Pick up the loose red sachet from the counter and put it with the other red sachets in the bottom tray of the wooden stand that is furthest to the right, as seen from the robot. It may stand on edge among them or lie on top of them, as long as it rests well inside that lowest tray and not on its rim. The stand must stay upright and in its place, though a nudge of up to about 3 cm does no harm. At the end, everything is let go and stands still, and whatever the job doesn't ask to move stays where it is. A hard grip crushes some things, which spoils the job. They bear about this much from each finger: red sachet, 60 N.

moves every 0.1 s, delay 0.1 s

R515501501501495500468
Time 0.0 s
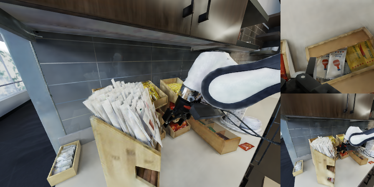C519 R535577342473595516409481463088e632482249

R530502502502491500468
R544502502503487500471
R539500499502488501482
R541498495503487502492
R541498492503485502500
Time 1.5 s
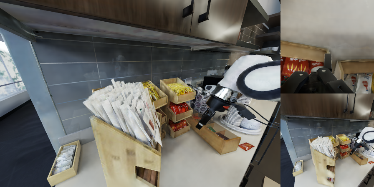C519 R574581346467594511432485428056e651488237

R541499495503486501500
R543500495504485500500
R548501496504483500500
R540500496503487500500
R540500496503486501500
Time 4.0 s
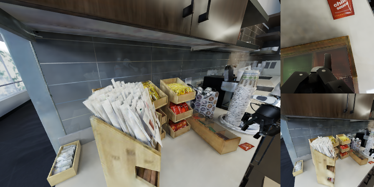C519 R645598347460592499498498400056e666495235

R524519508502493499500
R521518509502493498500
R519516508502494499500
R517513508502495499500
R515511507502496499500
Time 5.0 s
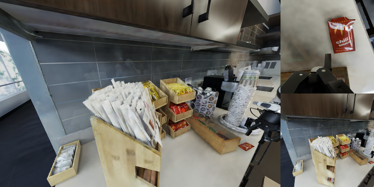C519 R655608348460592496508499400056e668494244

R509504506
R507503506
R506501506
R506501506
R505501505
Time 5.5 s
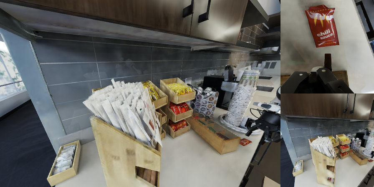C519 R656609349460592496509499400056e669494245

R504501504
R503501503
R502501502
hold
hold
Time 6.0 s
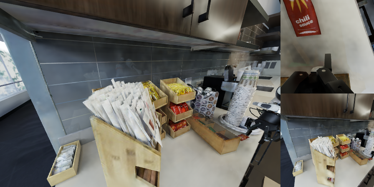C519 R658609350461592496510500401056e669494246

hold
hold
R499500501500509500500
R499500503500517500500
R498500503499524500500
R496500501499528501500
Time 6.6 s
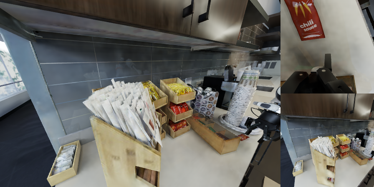C519 R659610351462592500503501400056e668494246

R494499500499530502500
R493499500499530502500
R493500500499531502500
R492500501499531501500
R493500501498531501500
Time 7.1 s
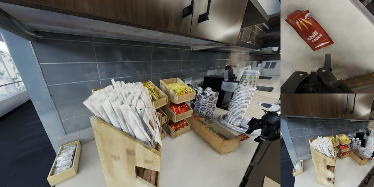C519 R659609354464592514466501406056e664492241

R493500500498531501500
R494501500498531501500
R495502500499531501500
R495502500499531502500
R495502499499531502500
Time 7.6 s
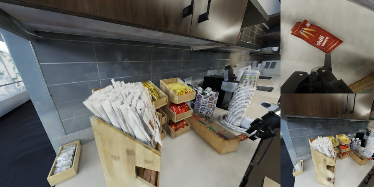C519 R659609356471592526435501424056e658490239

R495502499499531502500
R496502499498531501500
R496503499498531501500
R497503499498531501500
R498504499499531501500
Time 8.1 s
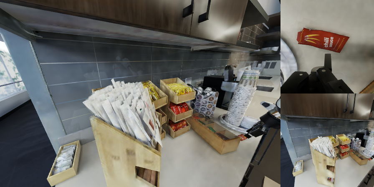C519 R658608358482592534413501451056e651487240

R498505498499531501500
R499505498499531502500
R499505498498531502500
R500505498498532502500
R500505498498532501500
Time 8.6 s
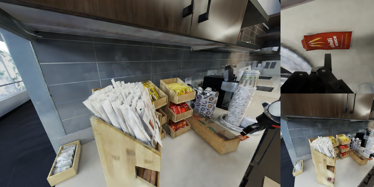C519 R657608360494592538401500484056e642484244

R501506498499532501500
R501507497499531501500
R502507497499531501500
R502507497499531501500
R503506497499531501500
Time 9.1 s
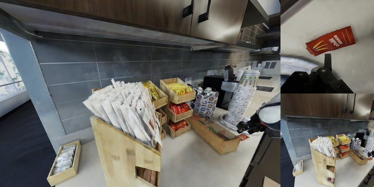C519 R657608362507592538402499520056e630482250

R503506497499531500500
R504505498499531500500
R505504499499531500500
R506504500498531500500
R506504499498532500500
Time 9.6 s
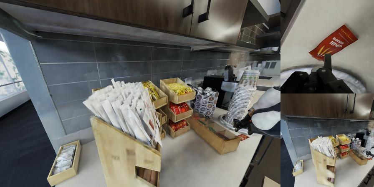C519 R656609364519592535415498552056e619481255

R506504498497532500500
R506504497497532500500e483502514
R507504497497532500500e487502514
R507504497497532500500
R507504498497532500500
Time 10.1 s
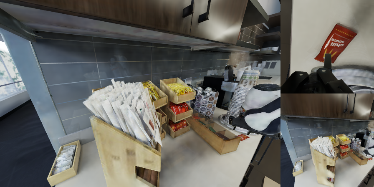C519 R656609365529592526438498579056e613482259

R507504498497532500500
R506504497497524500500
R506505495497516500500
R506505493497510499500
R507505492497507499500
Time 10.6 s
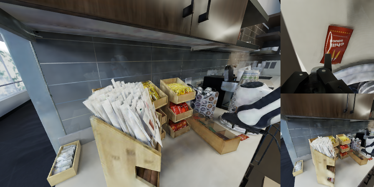C519 R656609367533593518458497591056e611482263

R506504491497506499500
R506504491496505499500
R504503493497504499500
R503502496
R501501499
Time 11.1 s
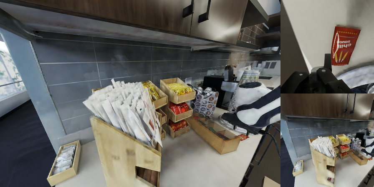C519 R658610365534593514463500593056e611482264

hold
hold
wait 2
R501510500500501500500
R502518500
R502521501500502500500
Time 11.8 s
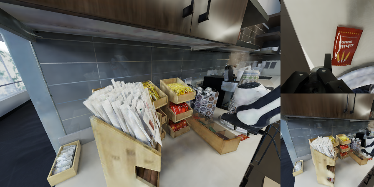C519 R658611364536592512464502593056e612482266

R500522504501502501500
R499520506502502502500
R498518506503501502500
R497515506503501503500
R497511505503500503500
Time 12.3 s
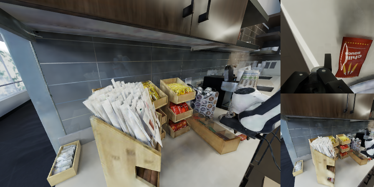C519 R659618364537592510467503594056e615482272

R496509505502500502500
R496509504
R496508504
R496509503502499502500
R496508503502499502500
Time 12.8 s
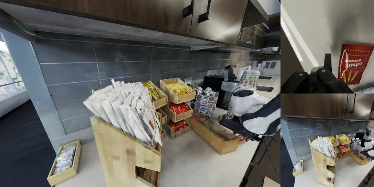C519 R659621364537592510468503595056e618482275

R496506503502499502487
R496505504503499502487
R496503504503499502489
R496502503502499502500
R496502502502499502500
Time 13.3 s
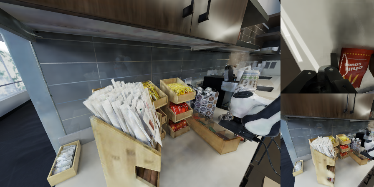C519 R660622364537592510468502595043e620482276

R495501502502499502500
R496501501
R497501500
R499502498
R500502497
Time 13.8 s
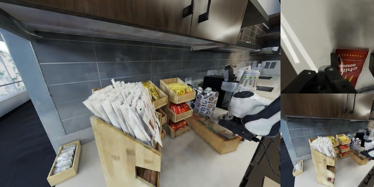C519 R658622366536593512467500594043e620482276

R500501497500500500460
R500500498500500500460
R500501498500500500460
R499501498500500500467
R499501498500500500468
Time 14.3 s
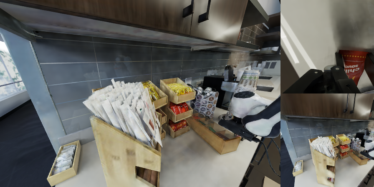C519 R659622365536593513467500594031e620482276

R499501498500500500469
R499501498500500500469
R499501498
R499501498
R499501498
R499501498
R499501498
R499501498
R499501498
R499501498
R499501498
R499501498
R499501498
R499501498
R497484498500499501490
R496467497
R493446497500493499490
R492429495501488496490
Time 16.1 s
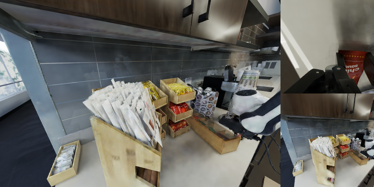C519 R658618366531594513467498594030e617482270

R486423492501481494490
R479424488501477495490
R471437485501474496490
R465449483501472497490
R459464483501472498490
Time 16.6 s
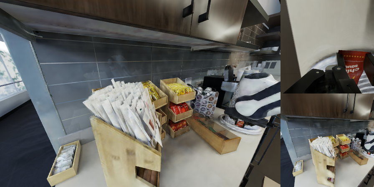C519 R651594366531592524442497582029e608484248

R455474483500471498490
R452482483500471499490
R451487484500471499490
R450489484500471499490
R449491486500471500490
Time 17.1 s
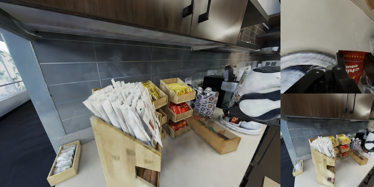C519 R634588363522591536417498556029e611488231

R448492487501471500490
R448494489501471500490
R462495491501479500490
R462497493501479501490
R459498494502477501490
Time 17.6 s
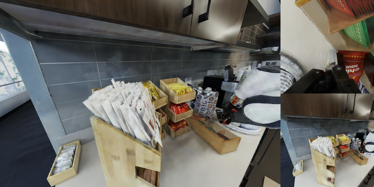C519 R618587360512590541404499529029e619490223

R466498496501481501490
R461500495501479501490
R457500495501478501490
R463501496501481501490
R459504496501479501490
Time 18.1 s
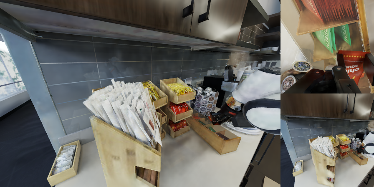C519 R605587359502589545400500505029e625490223

R456507497500477501490
R462507498500481501490
R459512498499480501490
R460514499500480501490
R461515499499481501490
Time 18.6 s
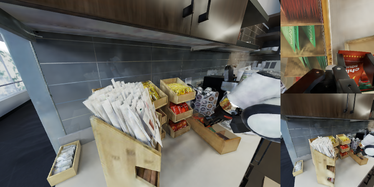C519 R592590358492588546402501482029e630488227

R466516499499483501490
R471515500499485501490
R476513501499487501490
R479511501499490500490
R482509501499491500490
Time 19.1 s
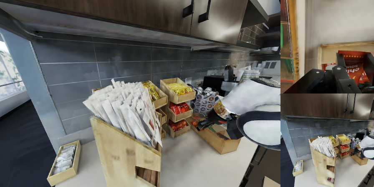C519 R583595357484588544406501466029e633485236

R483507501499492500490
R484505502499493501490
R485505502499493501490
R485504503499493501490
R486503503499494501490
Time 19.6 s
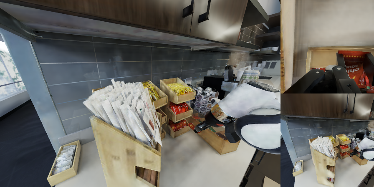C519 R580598357482588544408501461029e632483241

R488501503499496501490
R490500503500497501490
R492498503
R492498503
R493498502
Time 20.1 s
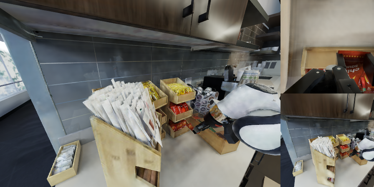C519 R579599357481588543409501459029e632483243

R493498502
R494498502
R496499502
R498500501
hold
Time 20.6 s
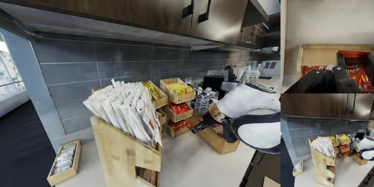C519 R577599358479588543410500457029e633482244

hold
hold
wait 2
R494501513506500503490
R487503526512500506490
R482506537517499508490
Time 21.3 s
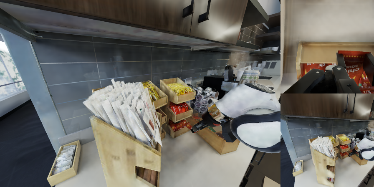C519 R575597361477585548410500456029e631482249

R482513538517499508490
R487515529512499505490
R488514527510499504490
R488508527509500504490
R489504527509500504490
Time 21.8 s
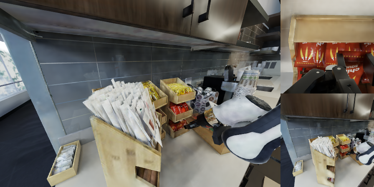C519 R570600371470573561410500456029e623481266

R491504522507500504490
R491504518505500503490
R492503515504499502490
R492501513503499501490
R493500510503499501490
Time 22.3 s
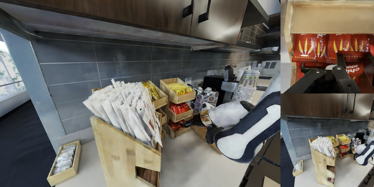C519 R567602378468569565410500456029e618483277

R494499509
R494499508
R494500509
R495499507
R496499504
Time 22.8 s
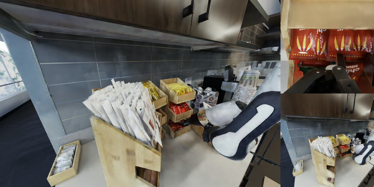C519 R566602381468568566410500456029e616484281

R497499502
R498499500
R498499500
R498499500
hold
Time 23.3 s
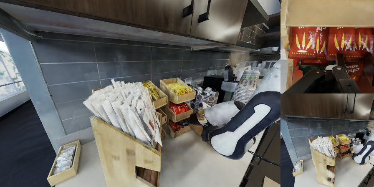C519 R565602381468568566410500456029e616484281

hold
hold
R500499500500500500521
R500499499500500500521
R500499499500500500521
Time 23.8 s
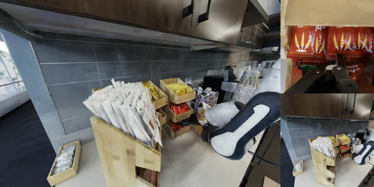C519 R565602382467567566410500455036e616484282

R500499499500500500514
hold
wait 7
R503496493
R506493487
R511485477498500499500
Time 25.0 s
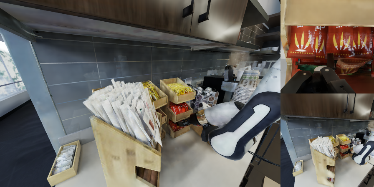C519 R565602381467567567410500455050e617483279

R516478468496500498500
R519472460493500497500
R521467455491500497500
R517473463493500498500
R514481472496501499500
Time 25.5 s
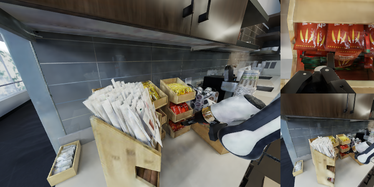C519 R570593373469572563411501455050e623481264

R508492480497501500500
R503501486497501500500
R500505491496500500500
R499505493497500501500
R499503495
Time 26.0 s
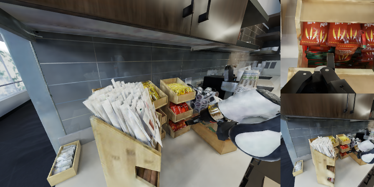C519 R572591369470573562411501455050e628481253

R500501497
hold
hold
hold
hold
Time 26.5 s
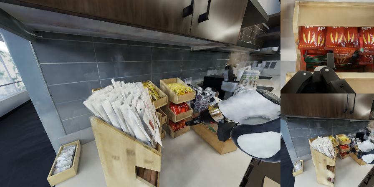C519 R572591368469573561411500455050e629481254

hold
hold
hold
hold
hold
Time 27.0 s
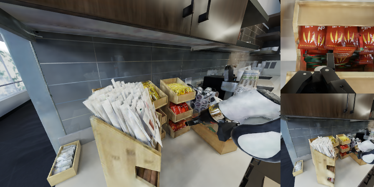C519 R572591368469573561411500455050e629481253

hold
hold
hold
hold
hold
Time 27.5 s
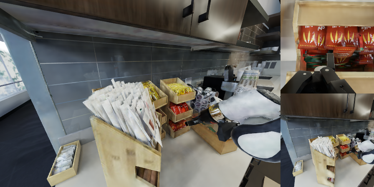C519 R572591368469573561411500455050e629481253

hold
hold
hold
hold
hold
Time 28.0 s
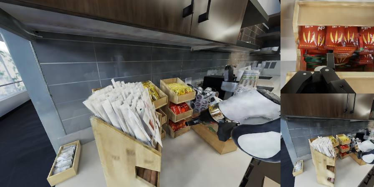C519 R572591368469573561411500455050e629481253

done
